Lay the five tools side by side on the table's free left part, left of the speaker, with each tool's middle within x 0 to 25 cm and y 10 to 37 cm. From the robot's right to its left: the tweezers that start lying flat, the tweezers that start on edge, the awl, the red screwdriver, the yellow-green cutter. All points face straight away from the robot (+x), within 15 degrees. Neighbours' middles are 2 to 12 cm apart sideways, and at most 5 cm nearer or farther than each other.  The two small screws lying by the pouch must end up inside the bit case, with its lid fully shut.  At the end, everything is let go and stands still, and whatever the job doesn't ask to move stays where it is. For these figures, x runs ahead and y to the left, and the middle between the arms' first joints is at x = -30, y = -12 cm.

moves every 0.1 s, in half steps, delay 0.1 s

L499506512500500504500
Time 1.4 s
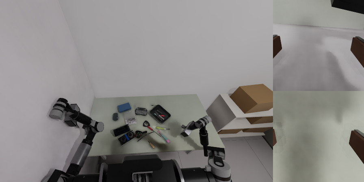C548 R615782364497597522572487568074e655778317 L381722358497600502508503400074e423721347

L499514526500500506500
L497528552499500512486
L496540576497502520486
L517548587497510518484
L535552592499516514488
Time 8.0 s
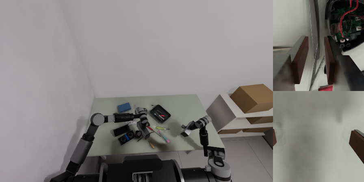C548 R615782364497597522572487568074e655778317 L514779352499600500449499586016e435678341

hold
hold
L502506500
L502512500500496500500
L504524502500490500500
L506534502500488500500
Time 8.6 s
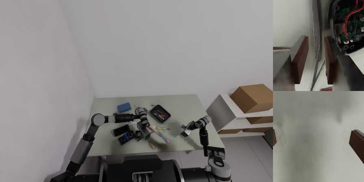C548 R615782364497597522572487568074e655778317 L515781351500600500447500585016e435680341

L504532500500492500500
L504530500e500532506
L502524500e498530508
L500520498
L500512500
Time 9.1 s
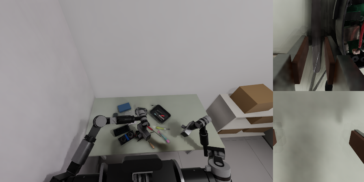C548 R615782364497597522572487568074e655778317 L516789352500600500443500582016e436686342

L500508500
L500506500
L500504500
L500502500500498500484e494514504
L500502500500498500484e494514504
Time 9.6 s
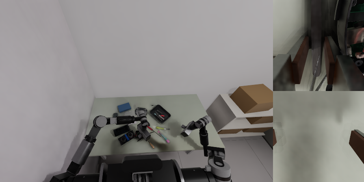C548 R615782364497597522572487568074e655778317 L516790352500600500443500582016e437687342

L500500500500500500492
L500500500500500500492
L502506498500500500492
hold
hold
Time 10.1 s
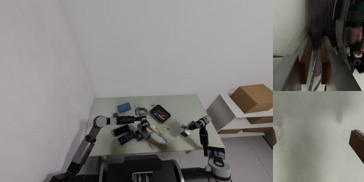C548 R615782364497597522572487568074e655778317 L516790352499600501442499582009e436687342

hold
L479490477
L458480454498498498492
L471460474498490498492
L492440502500480500492
L509424520502458500492
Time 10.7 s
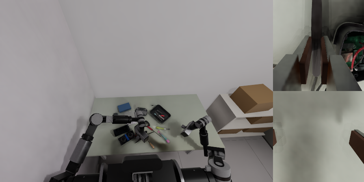C548 R615782364497597522572487568074e655778317 L510784347500600500437500578009e431681343

L520410533502440500492e507462486
L526402541500426500492e515464483
L530400548500414498492
L526408545502420500492
L524420539500432500492
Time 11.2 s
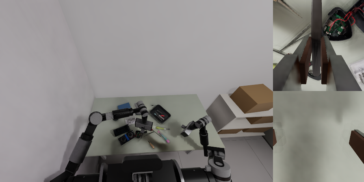C548 R615782364497597522572487568074e655778317 L516759357500600500402500522009e434670339

L517446525500454500492
L509470515502472500492
L506486506500488500492
L502496502
hold
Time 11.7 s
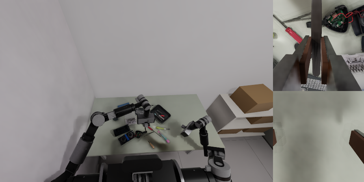C548 R615782364497597522572487568074e655778317 L519748362500600500400500490009e439667335

hold
hold
L496502498500498500492e498496500
L488510495500492502492e496490498
L474522493498484506492e498486494
L460530490493478510492e498480492
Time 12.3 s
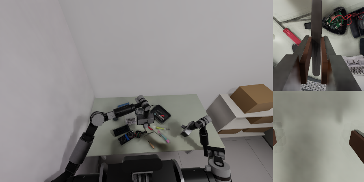C548 R615782364497597522572487568074e655778317 L517750361498600499401498486009e438665335

L446536491493470514492e499474490
L430542492493460516492e495468490
L414546495491450516492e491464487
L402544501491440516492e489460485
L392538506493430518492e489458485
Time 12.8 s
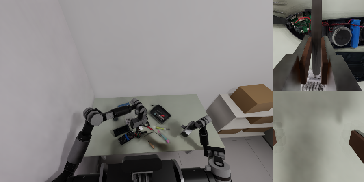C548 R615782364497597522572487568074e655778317 L499762359488599488415484451009e436657332

L387530514495420516492e489460483
L383522520497412514492e485456483
L380510528499408512492e485458483
L386500534501406510492e485460481
L388492540504402508492e483460481
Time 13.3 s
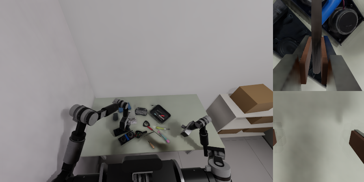C548 R615782364497597522572487568074e655778317 L467768364491596475480473406009e433646328

L394486542508404504492e481462481
L400480545510408503492e481462481
L410476543510418501492e483468483
L420474538510430499492e485474485
L432476530508442498492e489478487
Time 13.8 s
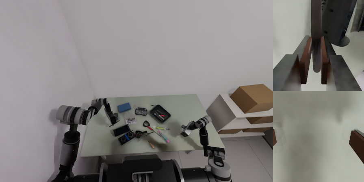C548 R615782364497597522572487568074e655778317 L440764375509598482560480422009e428637323

L449482525506456498492e490486491
L471488515504476498492e494492496
L490494505502492500492e498496498
hold
hold
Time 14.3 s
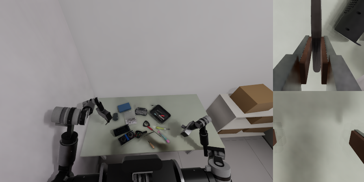C548 R615782364497597522572487568074e656777317 L430761379514598489579482441009e427634321

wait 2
Re526486501
Re552470503
Re558462503
Re562456503
Re566450501
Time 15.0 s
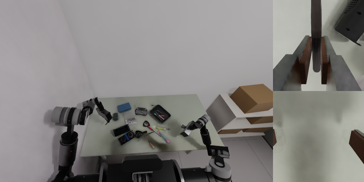C548 R615782365497597523572486568074e663772317 L430761379514598489579483441009e427634321

R502502496e572442502
R502502494e574436502
R502504494e572432502
R502504494e570428502
R502504492e568424502
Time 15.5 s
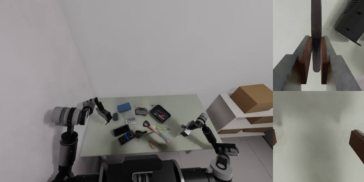C548 R615782365497597524571485569075e676761319 L430761379514598489579483441009e427634321

R502504492e566420501
R504504494e562418501
R504504494e558416501
R504502494e544432500
R504504492
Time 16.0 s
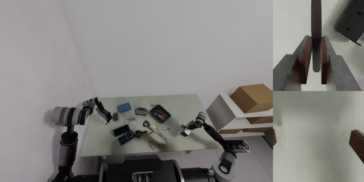C548 R615782365497597524571485569075e686748320 L430761379514598489579483441009e427634321

R502504494
R500504496
hold
hold
hold
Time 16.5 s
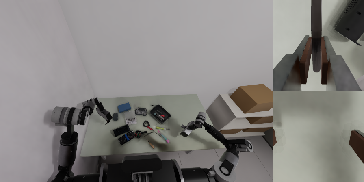C548 R615782365497597523572486568075e689743320 L430761379514598489579483441009e427634321

hold
R490492495 L500514500500488500492
R480484491498500500500 L500526500500476500492
R457474484496500502493e448526543 L500550498500454500492e481510517
R437468475494502502493e421536562 L500572498500434500492e477516525
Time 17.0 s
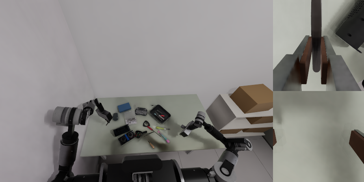C548 R612779363497598521572487568073e685743324 L430765380515599492587483454008e427635322

R412474465492502504491 L502578496498432498492
R400480461492502504493 L500578498498436498492
R392488456492500502490e366540567 L500568496498458500492e487528527
R390496454492500502492e351552552 L500554496498480500492e479524527
R384502452490500505490 L502538498500492500492
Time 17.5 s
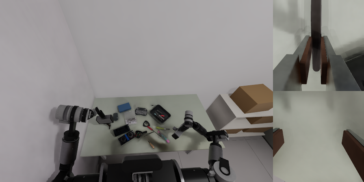C548 R588774353496599514575493566058e656752341 L430784380517598501598483503008e424642329

R390500454490500503492 L500526496
R390500454492502502490e351538514 L500516498
R392500456492502504492e352542498 L500508498e484504507
R388504452490500505490 L500504500500500498514e484500505
R394508452492502502492 L502502500500500498511
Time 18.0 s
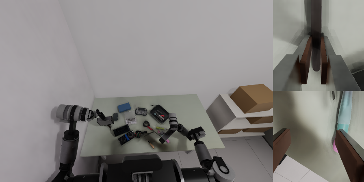C548 R558774340493600505576502565042e620761346 L431789379517598501598483505012e422644332

R406516459492502502492
R422520466492502502494e425526472
R449518477e445526471
R467514484
R488508493
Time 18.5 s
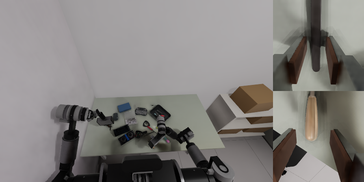C548 R538778332492600500578506563034e599766342 L431789380518598501598482505020e421645332

hold
hold
hold
Re519484517
Re534464536
Re538456540
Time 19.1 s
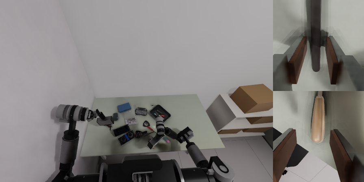C548 R536779331492600499577507563033e600764343 L431789380518598501598482505020e421645332

Re540450540
Re542442544
Re546434546
Re540438540
hold
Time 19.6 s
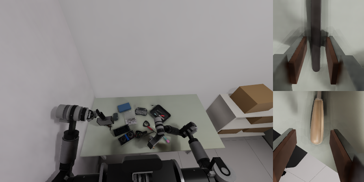C548 R536779331492600500577506564033e606754351 L431789380518598501598482505020e421645332

hold
hold
hold
hold
hold
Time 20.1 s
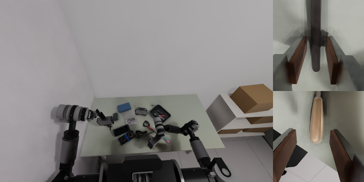C548 R537779331492600500577506563033e609750354 L431789380518598501598482505020e421645332

hold
hold
hold
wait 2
R500508500498502498500 L500492500
R500516502498502496500 L500484500
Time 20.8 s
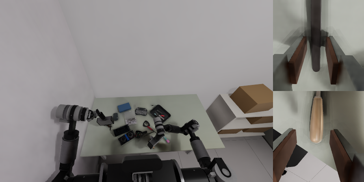C548 R537779331493600499578506563033e609750354 L431789380518598501598482505019e421644332

R500528504501502490500e475540475 L498462500498514502500
R500538504501504486500e466552466 L498444500498526502500
R496536496498502494500 L500430502500546502500
R498528498500500498500 L502422500498566504500
R500520500e489540471 L516434499498578506500e481478487
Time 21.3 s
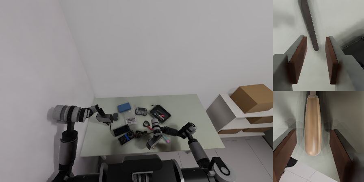C548 R537787332500600499579501561033e605757349 L431775379516599494596483478019e422639327

R500514500e486546465 L530448498498584506500e480488495
R498510496 L550470493498586504500
R500504498 L567488489500586506500
R500502500500500500467e485524477 L575496488500586506500
R500502500500500500467e481530473 L579500488500586506500e526520503
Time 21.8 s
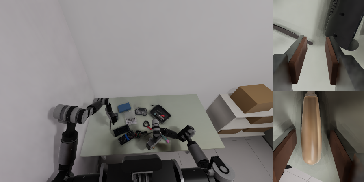C548 R537790332500600500580500561033e604763345 L441766378502599485557487419019e424637325

R496502496498500500484 L583502486502588506500e524518503
R498500498500500500484 L583502486504586504500
R500500500500500500484 L583502484504588506500
Re487520479 L581502486504586504500
R500494500e481522477 L581502486506586502500e510514505
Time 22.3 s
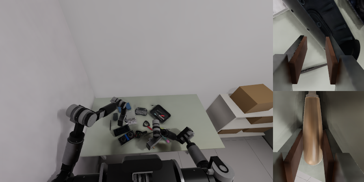C548 R537790332501600500580500560017e602767342 L466765374485599495468490406019e434642323

R496488498 L581500486506586502500e502514508
R511476511500492500490 L585504486506588502500
R523468519500486500490 L583508484506588500500
R548464541500472500490e531484518 L583510484506588498500e499518512
R567462556500460500490e555478523 L583514484506586498500e495526522
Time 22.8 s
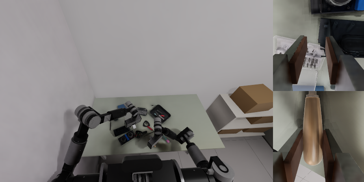C548 R540785335500600499574501568017e603766342 L489766371487598514408494462019e438645324

R587468567500460500490 L583516484504588498500
R598474575502460500490 L581516484504586496500
R604478580502468500490 L583518482504586494500
R604480578500478498490e590486499 L579518482502586496500
R594484571500484498490e571494490 L579522484502588494500e479572549
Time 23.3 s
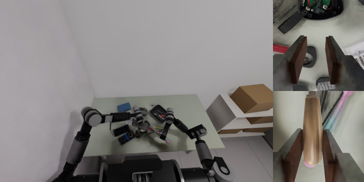C548 R564777353500600499544501590017e626757348 L512770366507597522410496544019e436654330

R581490560500488500490 L579526484500588492500e479588553
R558492541500492500490 L567530484498576494500
R537496524500496498490 L555532487500564496500
R517500511e489520489 L539524490500544496500
R508500502e473528489 L522518493498526498500
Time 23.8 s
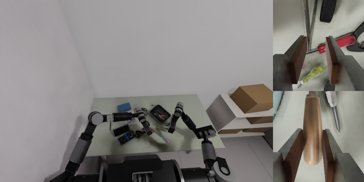C548 R580774365500600500536500593017e640754347 L530777363525596512462499593019e433673340

L508508496498512500500
L502502498e496514506
Le496510504
hold
hold
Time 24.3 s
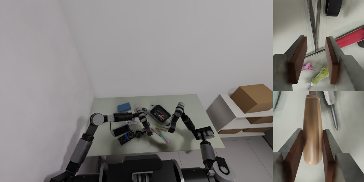C548 R580774365500600500536500593017e638757346 L532779362526596509470500595019e433679342

hold
hold
hold
L504506500
L506514500
L512524499500496500500
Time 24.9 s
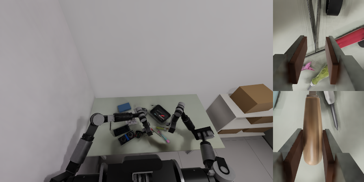C548 R580774365501600500536500593017e637757346 L533779362526596508470500595019e434680342

L516532499
L512532499
L510530501500498500500
L506524502
L504518500e500528504
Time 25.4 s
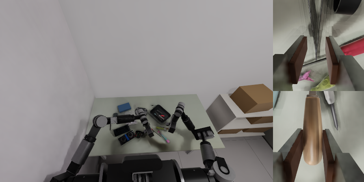C548 R581774365501600500536500593017e637757346 L536787362526596509468500595019e438685341

L504512500e498526506
L504508498
L502504500500500500481
L500502500500500500481
hold
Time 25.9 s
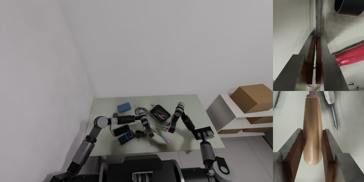C548 R581774365501600500536500593017e637757346 L536789363526596510467499595001e438689342

hold
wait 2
L498492498
L496486498
L486464499500490500500
L476446497500480500500
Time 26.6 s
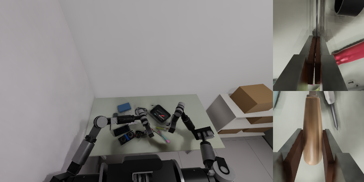C548 R581774365501600500536500593017e637757346 L535787362526596510466500594001e437685341

L460422500500458500500
L448408501500438500500
L438398503502424500500
L434396503502416500500e484386455
L438404503502422502500e486408455
